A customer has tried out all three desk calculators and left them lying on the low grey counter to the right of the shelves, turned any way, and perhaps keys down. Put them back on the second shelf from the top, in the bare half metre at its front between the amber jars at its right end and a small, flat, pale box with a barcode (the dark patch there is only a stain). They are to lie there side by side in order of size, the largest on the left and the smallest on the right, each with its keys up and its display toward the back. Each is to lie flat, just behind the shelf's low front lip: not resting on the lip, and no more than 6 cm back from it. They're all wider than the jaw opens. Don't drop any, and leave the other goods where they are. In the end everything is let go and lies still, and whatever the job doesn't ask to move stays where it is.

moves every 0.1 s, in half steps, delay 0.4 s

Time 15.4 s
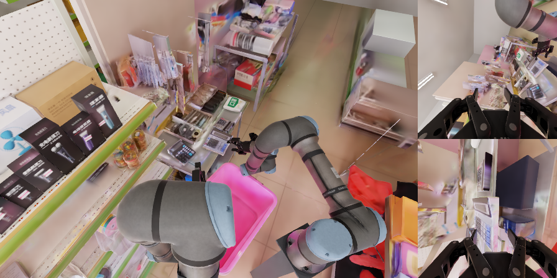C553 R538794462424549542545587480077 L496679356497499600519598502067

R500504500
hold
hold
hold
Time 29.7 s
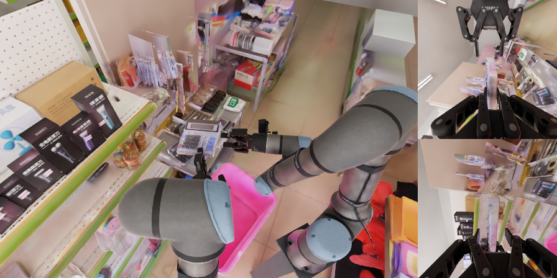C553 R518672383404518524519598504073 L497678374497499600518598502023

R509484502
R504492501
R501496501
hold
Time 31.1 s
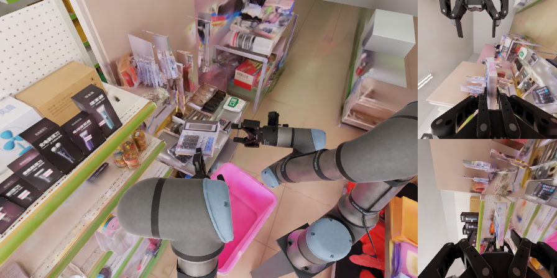C553 R524664384404517524518598505088 L491679374492499600518598502023

L195536388485416508490
L267528405487436505490
L214534347483416506490
L284526374487434505490
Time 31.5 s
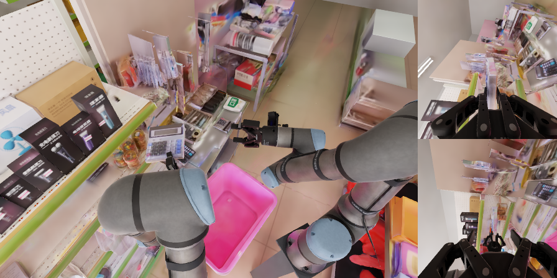C553 R524664384404517524518598505088 L456683370462503592514599502023

L248530316483418504490
L313522352487436502490
L293524303483424504490
L350518347487442502490
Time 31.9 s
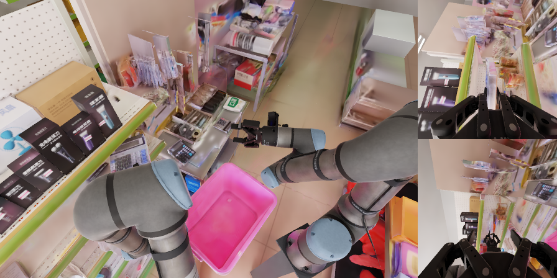C553 R524664384404517524518598504088 L424687356435507576511599500023

L344518315485434502490
L361516312484434499490
L386514332486442501490
L420510374490458499490
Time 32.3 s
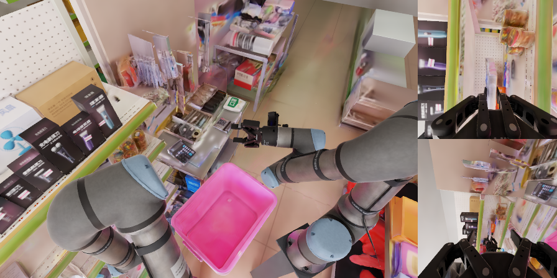C553 R524664384404517524518598504088 L399690336416509554510599498023

L454506420494474500490
L477504457497486500490
L489502479497494500490
L495502490
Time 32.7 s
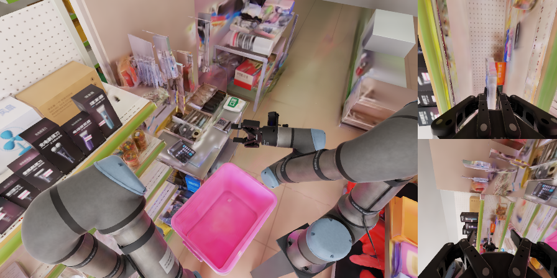C553 R524664384404517524518598504088 L384691316405512530511599494023

L497500494
hold
hold
hold
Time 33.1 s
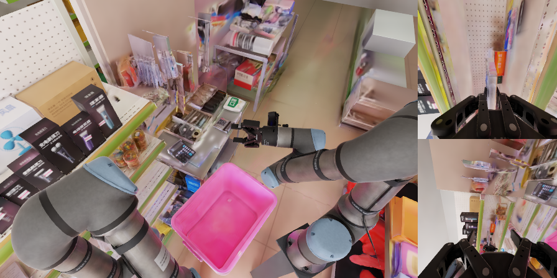C553 R524664384404517524518598504088 L381692311404512525511599494023

hold
hold
L491504498
L481512494500500497490
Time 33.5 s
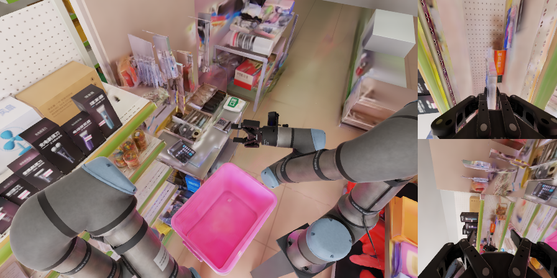C553 R524664384404517524518598504088 L381692311404512525511599493023

L473518488498500496490
L465524484498500493490
L462526482497500492490
L461526483497500492490
L464524483495500493490
L463526485495500493490
L463526485495500493490
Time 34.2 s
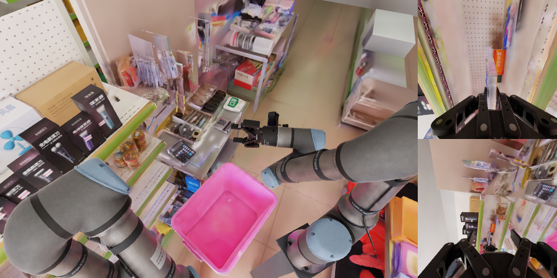C553 R524664384404517524518598504088 L377693309404514525513599493023

L461526483495500493490
L460528482495498493490
L460528482495498493490
L460528482497498492490
